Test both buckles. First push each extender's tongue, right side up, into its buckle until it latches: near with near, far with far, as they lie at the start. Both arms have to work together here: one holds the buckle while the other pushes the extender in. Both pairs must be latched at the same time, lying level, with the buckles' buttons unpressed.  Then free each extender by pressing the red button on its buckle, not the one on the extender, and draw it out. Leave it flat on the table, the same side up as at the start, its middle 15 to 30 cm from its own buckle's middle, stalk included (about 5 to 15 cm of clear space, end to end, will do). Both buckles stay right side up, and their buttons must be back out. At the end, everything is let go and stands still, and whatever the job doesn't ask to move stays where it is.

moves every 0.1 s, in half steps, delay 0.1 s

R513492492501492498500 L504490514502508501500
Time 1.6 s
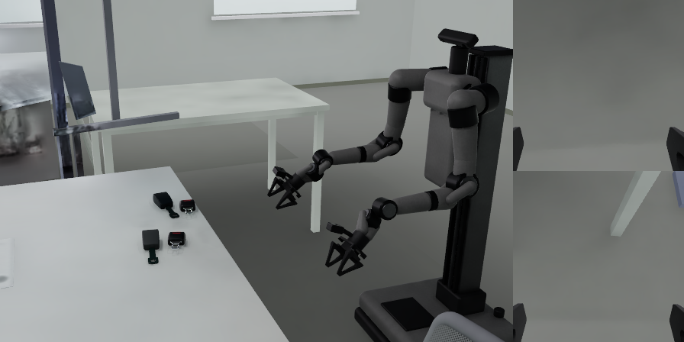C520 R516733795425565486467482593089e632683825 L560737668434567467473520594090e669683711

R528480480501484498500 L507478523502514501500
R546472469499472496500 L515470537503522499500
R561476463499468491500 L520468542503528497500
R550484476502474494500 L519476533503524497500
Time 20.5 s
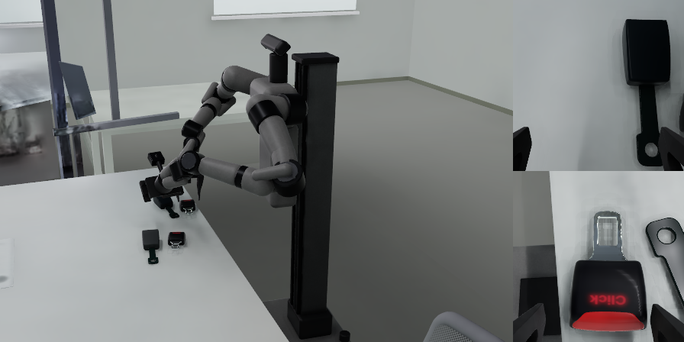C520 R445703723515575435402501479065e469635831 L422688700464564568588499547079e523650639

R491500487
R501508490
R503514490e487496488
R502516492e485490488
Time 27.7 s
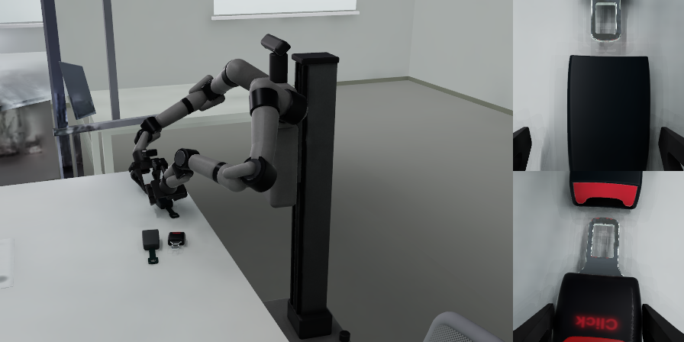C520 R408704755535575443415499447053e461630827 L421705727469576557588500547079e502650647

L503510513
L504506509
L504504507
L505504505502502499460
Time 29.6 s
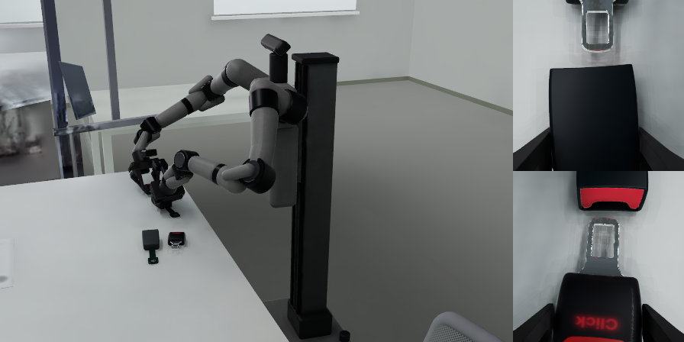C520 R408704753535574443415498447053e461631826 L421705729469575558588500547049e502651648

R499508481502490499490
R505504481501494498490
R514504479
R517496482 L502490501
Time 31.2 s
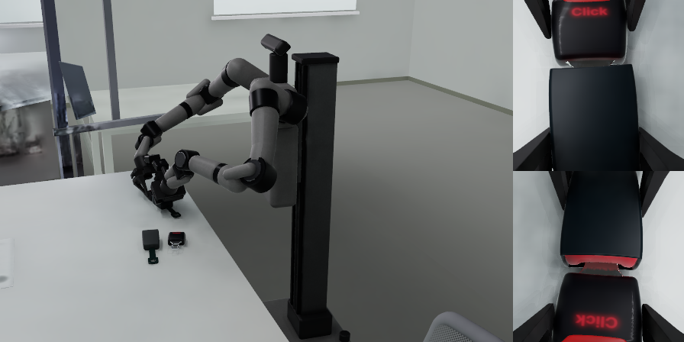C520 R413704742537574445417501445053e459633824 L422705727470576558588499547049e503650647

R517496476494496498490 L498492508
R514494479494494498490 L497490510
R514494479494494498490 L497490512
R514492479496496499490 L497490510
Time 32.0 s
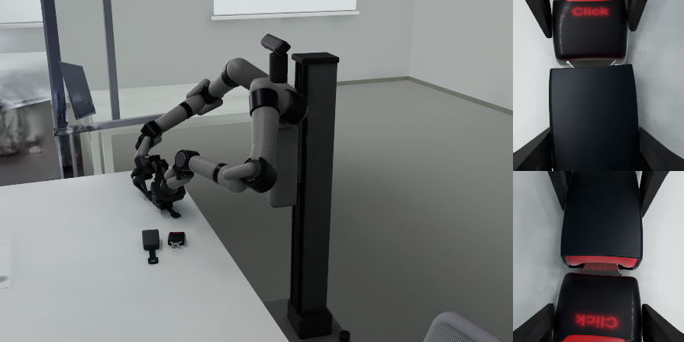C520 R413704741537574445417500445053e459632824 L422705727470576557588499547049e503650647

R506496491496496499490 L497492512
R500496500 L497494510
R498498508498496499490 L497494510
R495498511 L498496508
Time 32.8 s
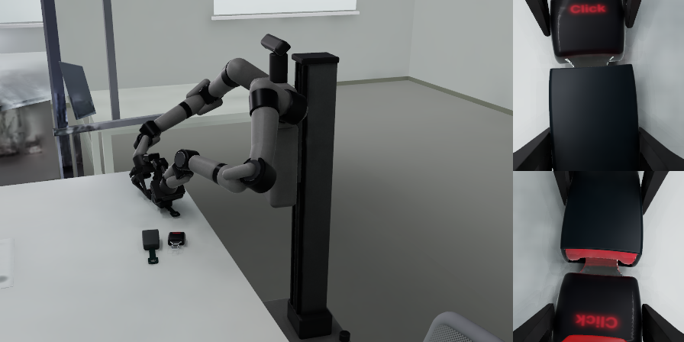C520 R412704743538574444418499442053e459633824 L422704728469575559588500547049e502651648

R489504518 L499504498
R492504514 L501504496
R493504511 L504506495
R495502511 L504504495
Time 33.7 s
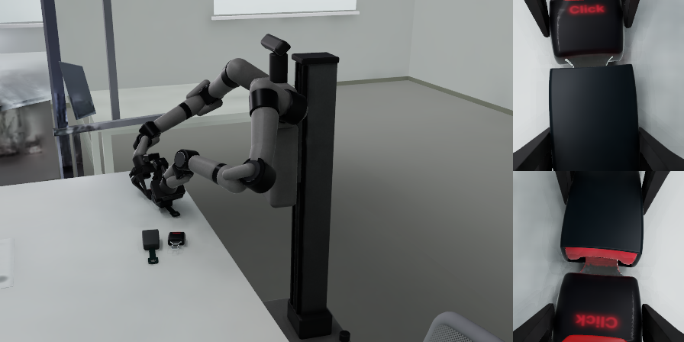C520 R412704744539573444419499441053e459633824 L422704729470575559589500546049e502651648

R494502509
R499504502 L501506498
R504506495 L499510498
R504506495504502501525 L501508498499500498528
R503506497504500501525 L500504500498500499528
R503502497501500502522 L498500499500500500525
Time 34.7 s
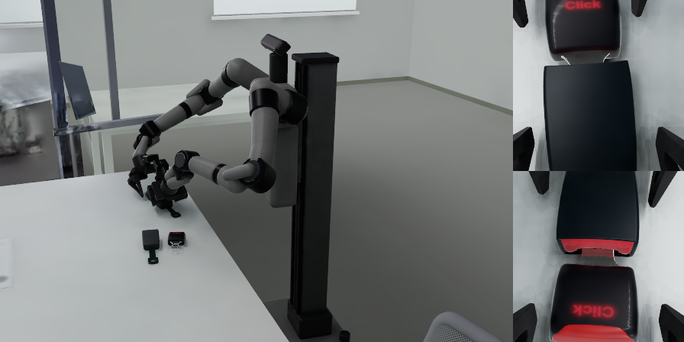C520 R411705745537575445418500443076e459632824 L422706729471576558589499546076e502650647

R492464514 L503462488
R477428537 L511428474
R490436506500504500500 L504434447501504504500
R509464461499510502500 L498468425499506504500
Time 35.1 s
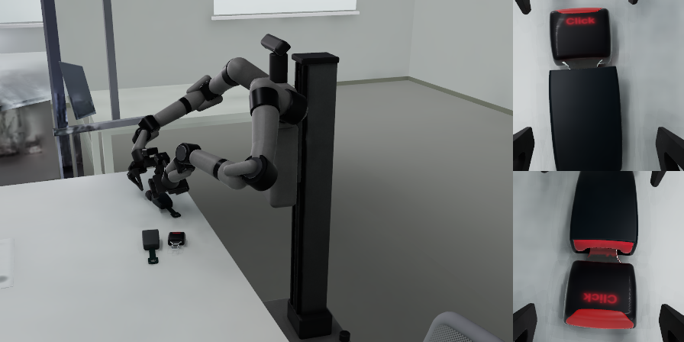C520 R408696749535576445417499445076e459629825 L423695725470574560589500545076e504646644

R523488452 L503498445
R528498456499504496500 L505494452501502498500
R522490448501510498500 L500482446506506500500
R532486434498508499500 L498484423502506501500
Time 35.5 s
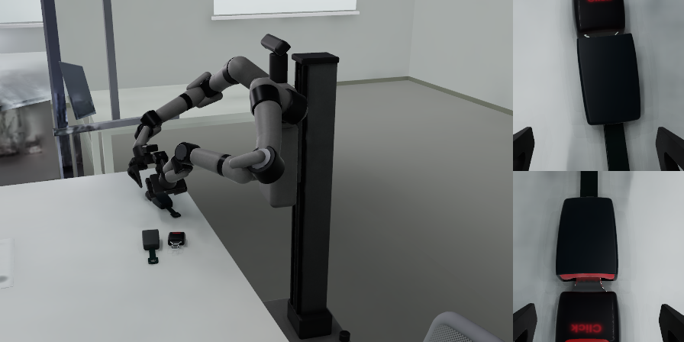C520 R414694737533575443413500450076e459627825 L423693712473573562591499541076e510637639

R529484429496510499500 L504492422502506501500e531448477
R529486431498512499500 L506496423502504501500e530452481
R531488432498510499500 L502496422500504500500
R529490429498510499500 L504496424502506501500
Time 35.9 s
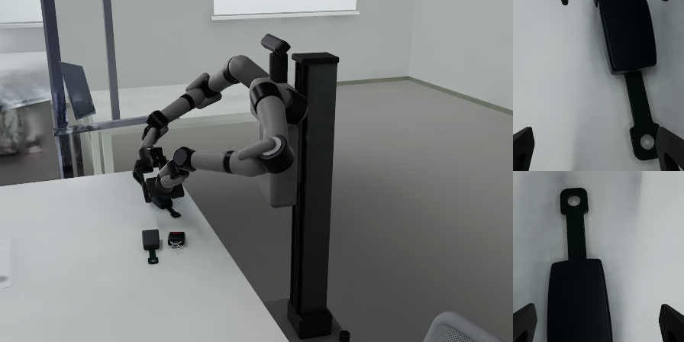C520 R419693723527575440409499458076e457628822 L424691698475572565593500537076e515629635

R529494429498512499500 L508500425504506499500
R531496430497512497500 L510504424
R531496430497510497496e487538470 L510504426502504499500
R529496429498512499500e487542465 L507500427504506501500
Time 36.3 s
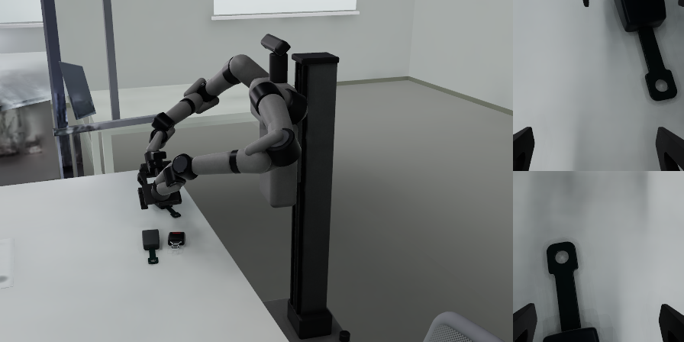C520 R424692712522575438406499466075e455632818 L424691685477570567594499533076e519626634

R534498428496512499500 L508502425502504501500
R531498430498512499500 L509502428502504499500
R536500429499510498500 L509500428504506499500
R538496427497510497500 L507500427504506501500
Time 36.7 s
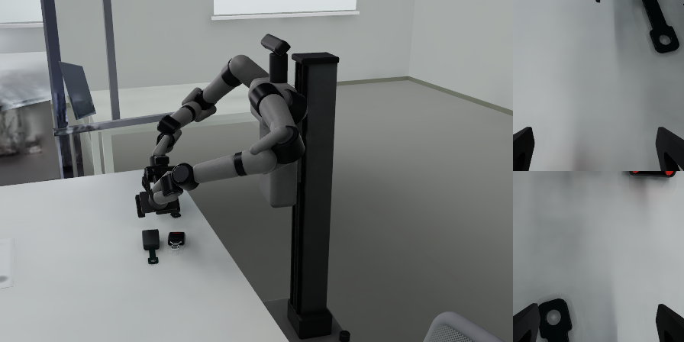C520 R428692699515576436403498475072e452640810 L425691670479569570596499530076e521624633

R536496427497510497500 L509502430504506499500
R538500427497512495500 L509502430504506499500
R538498427497510495500 L506498433504504501500
R535506433499510496495 L505498437504506501500
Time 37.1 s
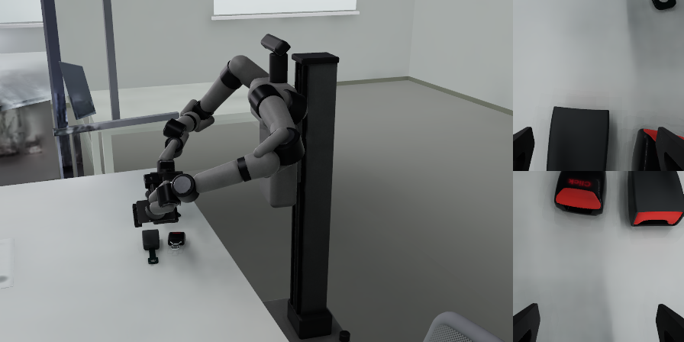C520 R434691685509575434401498483072e451648798 L427691655481567571597499526076e520626633

R531510438499510498495 L505500441504506501500
R532510444499510498500 L503500449504504501500
R526508457499508496500 L504502462
R520508466499506496500 L502502469502504501500
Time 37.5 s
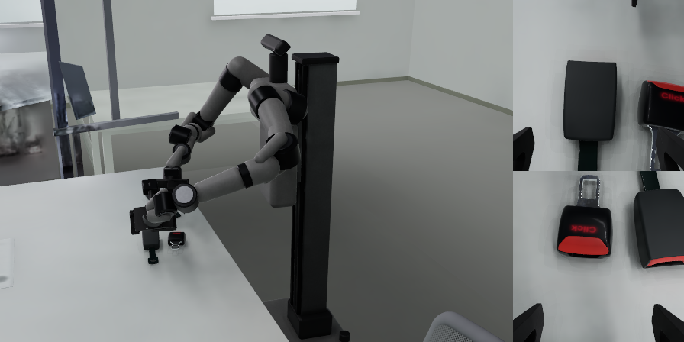C520 R438693674505574433400498491067e451654788 L427690644483565574597499523076e518629633

R514508473 L502502476
R514510477501502498500 L501500480502504501500
R511508482498504499500 L500498484
R510508484 L500498485
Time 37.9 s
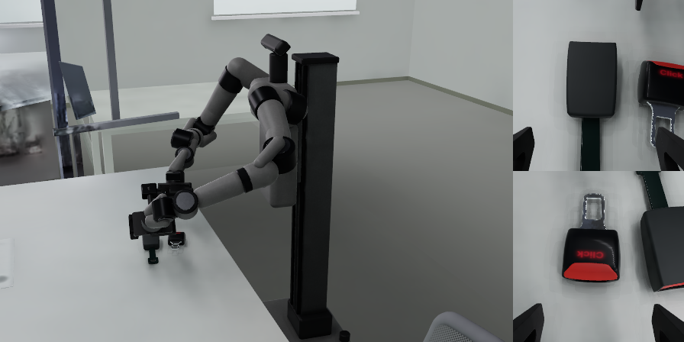C520 R440694670503574433400498493067e452657783 L428691640485564575598498521076e516632634

R510510486 L501498488
R510506486501502498500 L500496484499502502500
R508506486 L500496484
R509506490 L499496489e485490502
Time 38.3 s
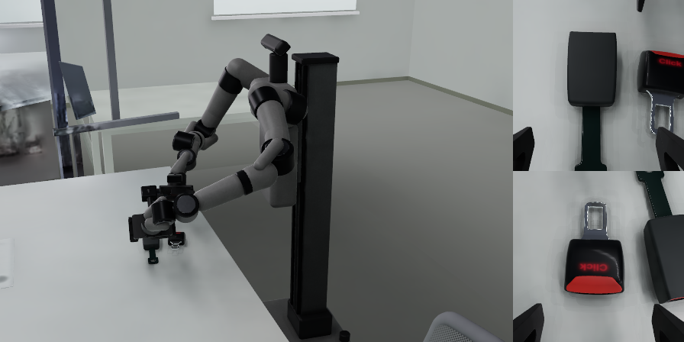C520 R441695667503574433400499495067e453659780 L429691636485564575598498521076e515632635

R505504495 L499496498e487488501
R502502499 L496494499
R502504499 L494494498
R502504501 L494494498
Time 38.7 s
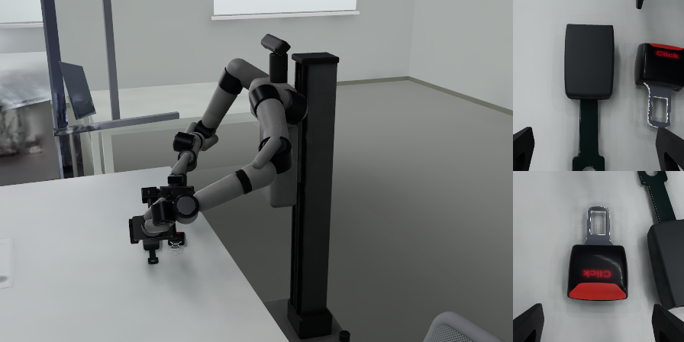C520 R442695667503574433400499495067e454659780 L429692636486565575598498520076e514632635

R502504501 L496494499
L496494499
hold
hold
hold
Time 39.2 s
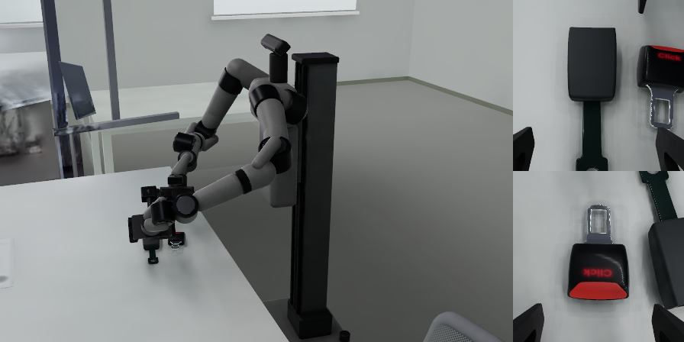C520 R442695667503574433400499495067e454660779 L428691636486565575598499520076e514632635

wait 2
R502516484
R501530471
R506530469
R504514478498502499500
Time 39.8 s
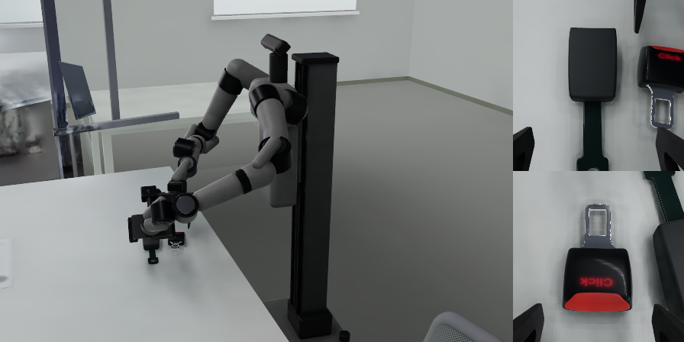C520 R442701663503575433400499495067e455661776 L428691636486565575598499520076e514632635

R503508480
R501512482
R502512484
R501510488
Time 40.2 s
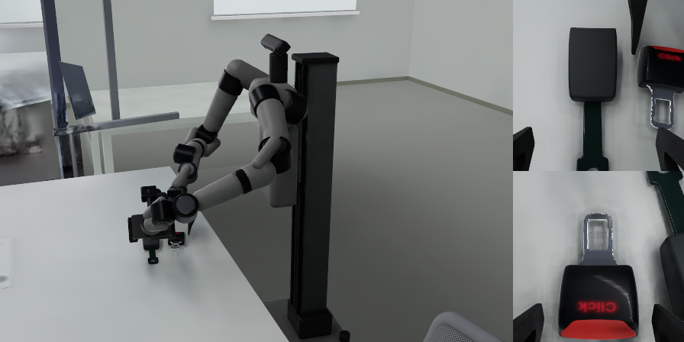C520 R442704660502574433400499496067e456662773 L428691636486565575598499520076e514632635

R501508488
R501508488
R503508488
R503506488
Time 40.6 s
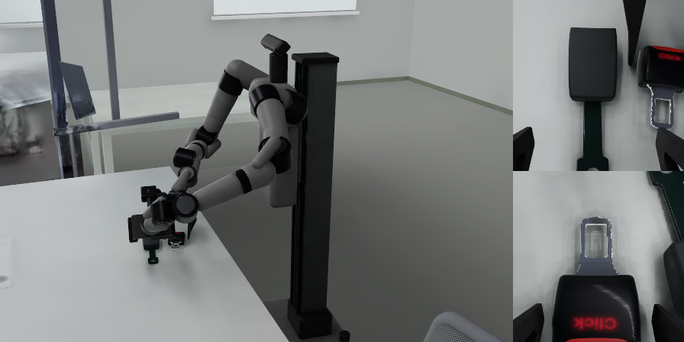C520 R442706658502574433400499497067e456662771 L428691636486565575598499520076e514632635

R503502495
R503498497
R502496499500498500460
R502496499500498500460
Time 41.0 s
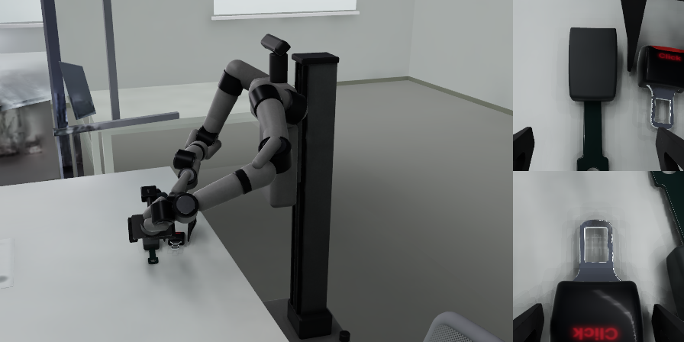C520 R442706657502574433400499496053e456663771 L428691636485565575598499520076e514632635

R502496499500498500460
R502498499499498498460
R502498499499498498460
hold
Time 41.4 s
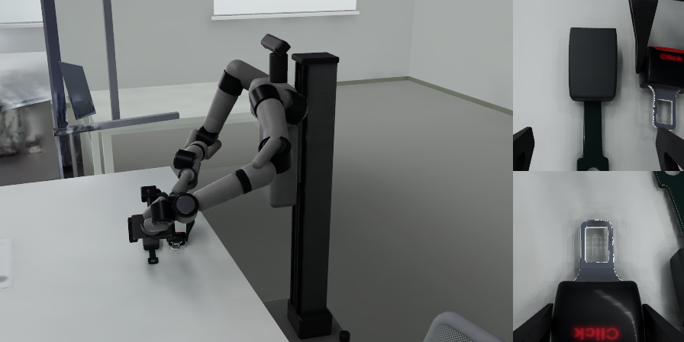C520 R443706657503574433400500496053e456662771 L428691636485565575598499520076e514632635

hold
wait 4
R499470502
R498440506
R495424505
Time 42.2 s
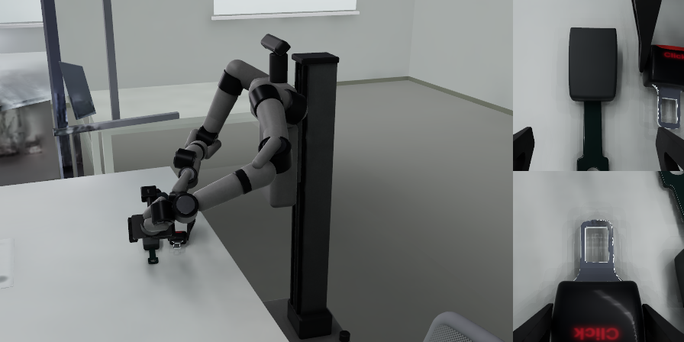C520 R444703658504575434400501495053e455661772 L428691636485565575598499520076e514632635

R473446524499498504490 L498504506
R458478547501496502490 L496508514496500499500
R458498547 L499508512e498484499
R457502544502496501490 L502510515495502496500e496480499
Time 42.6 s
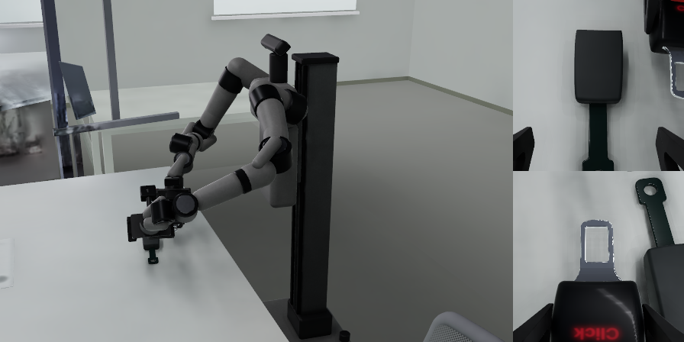C520 R437696664504575434400499494053e452657777 L427692638485565574598499520076e514631635

R461498543498490499490 L499506510492500498500
R444496555499492502490 L497506512492500498500
R440504560501494502490 L498508514492500498500
R445504558501494502490 L502514517493500496500
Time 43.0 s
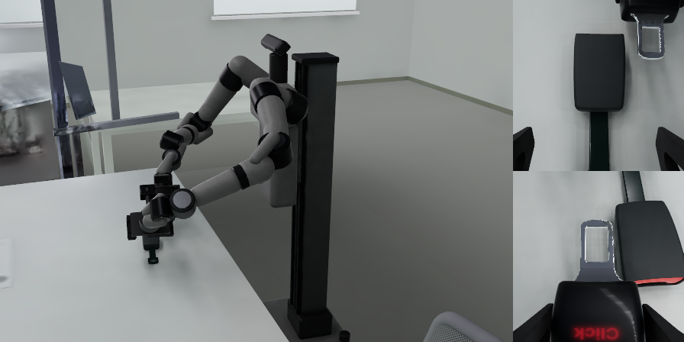C520 R430696673510574433401501486053e449651786 L426692640484568571598501521076e514628634

R444504555501494502490 L502514515493500496500
R460500535 L502508507495502497500
R466512528501498502490 L502508509495502497500
R474516520 L500512515493500496500
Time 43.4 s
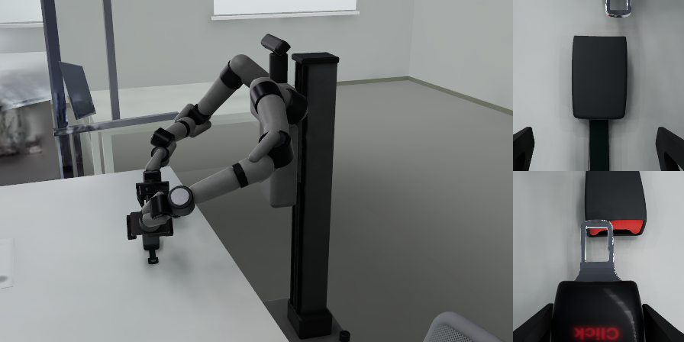C520 R422697681512574434402500482053e448647793 L426694642485571569598500521076e514627634

R469518523499496502490 L501512519492500498500
R474512520 L502508509
R486512505 L504506501
R496512493 L503506503
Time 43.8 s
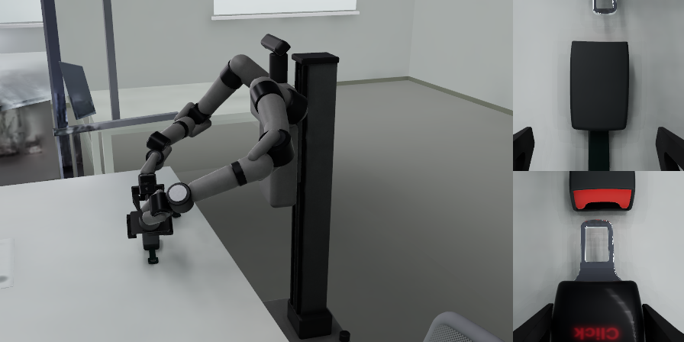C520 R418701685513574434402500481053e448647794 L425695645485573567598500521076e514627634

R501512488 L503508505497500497500
R503514490 L504508507
R502516492 L502506507497502497500
R504516493 L503506503
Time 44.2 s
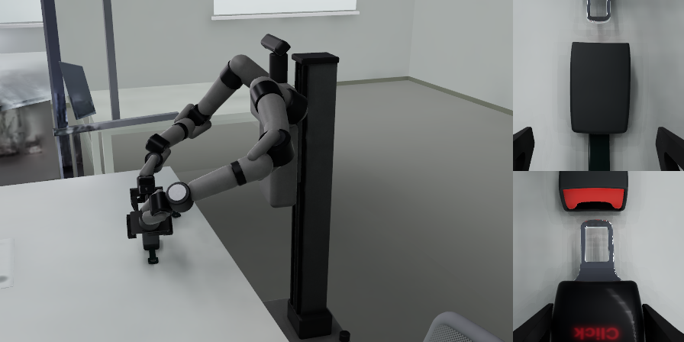C520 R417704683512574434402499481053e448648792 L425696645486574566598500521076e514626634

R504514493 L503506505497500497500
R504510493 L505508505
R503506495 L503506505
R503502497 L504504501
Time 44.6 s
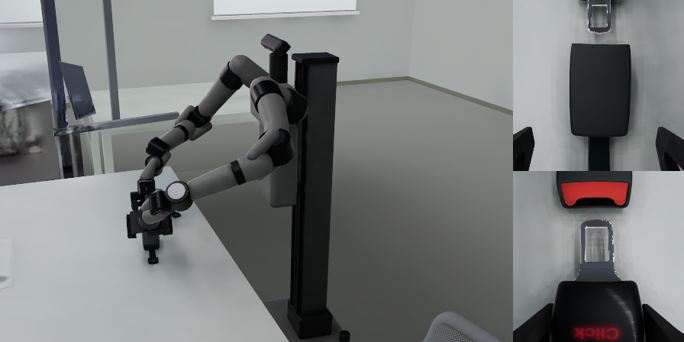C520 R418705682513574434402499480053e449649792 L425696646486575565598500521076e514626634

L504504501
L504504501
L504504501
L504504501
hold
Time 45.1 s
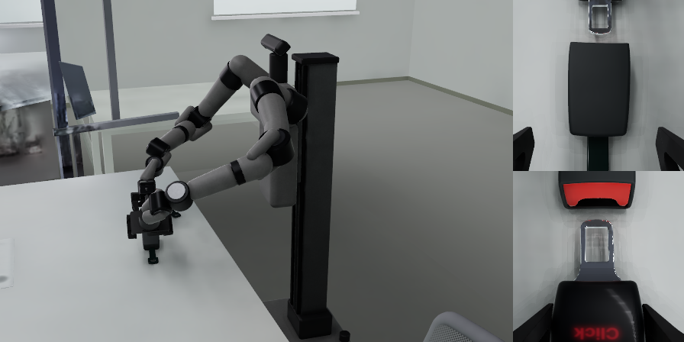C520 R418705682513574434402499480053e449649791 L425696646486575565598499521076e514626634

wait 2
L499516512
L498528522
L498532529
L500522523
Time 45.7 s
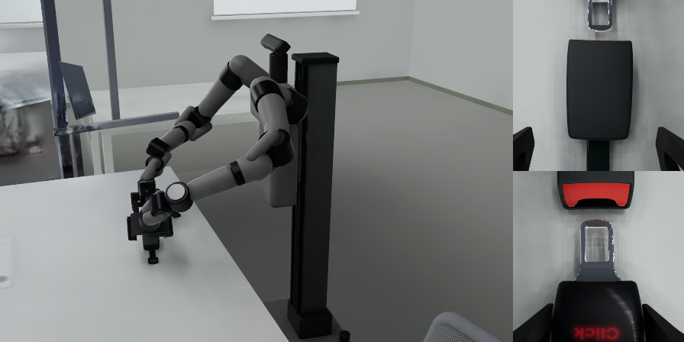C520 R418705682512574434402499480053e449649791 L425700649486576564598500521076e514627635

L499518518
L496516515
L497516520
L499516518
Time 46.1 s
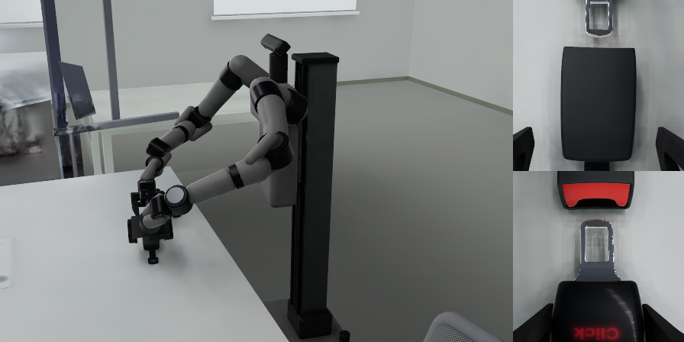C520 R418705682512574434402499480053e449649791 L424702651486576564598500522076e513629635

L498516514
L498514514
L498516514
L501512513
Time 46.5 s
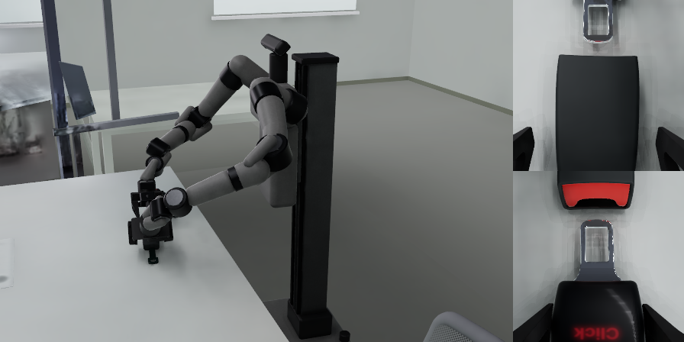C520 R418705682512574434402499480053e449649791 L424705653486576564598500521076e513630635

L500506508
L501504504
L499504504500502500460
L499504504500502500460
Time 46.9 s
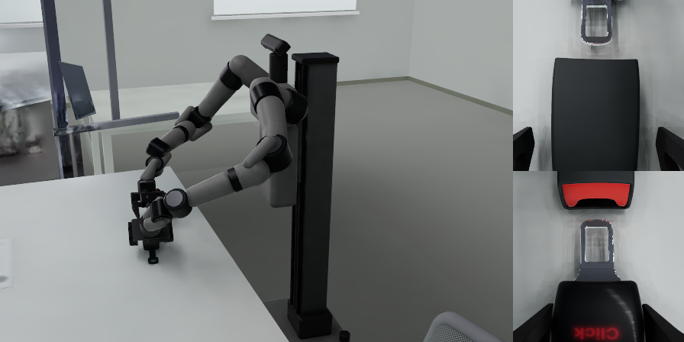C520 R418705682512574434402499480053e449649791 L424705654487576564598500521061e513631636

L501502504502502501460
L501500502502500501460
L501502502500500500460
L502502501501500498460
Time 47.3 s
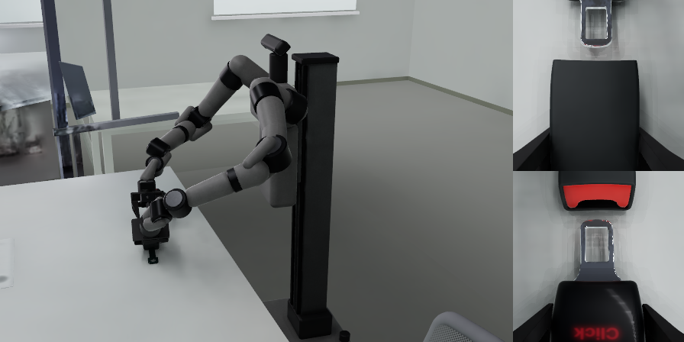C520 R418705682512574434402499480053e449649791 L424706654487576564598500521048e512631636

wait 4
R503502490
R503504480
R507504473
R507502473
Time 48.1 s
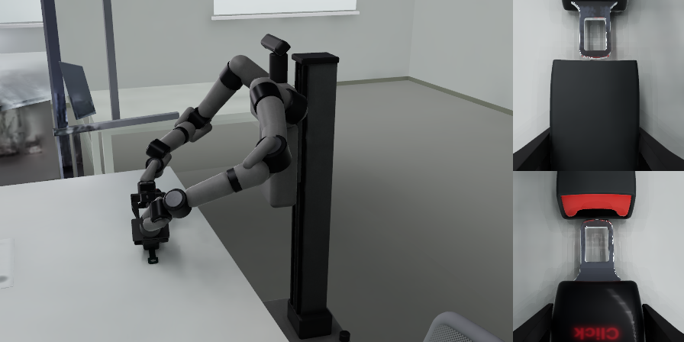C520 R419706679512574434402499480053e449650789 L424706654487576564598500521048e513631636

R505492474 L500490500
R504484478 L500482500
R506488471 L501484498
R506492464498502499490 L499488498501500502490
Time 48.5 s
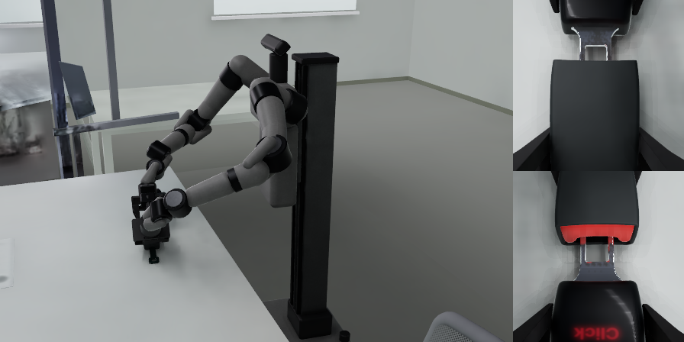C520 R420706675513574435402500481053e448651785 L425705654487575565598498521048e513631636

R508488463 L496488499
R504490476 L496490501
R504488476 L495488505
R504490476 L494488507
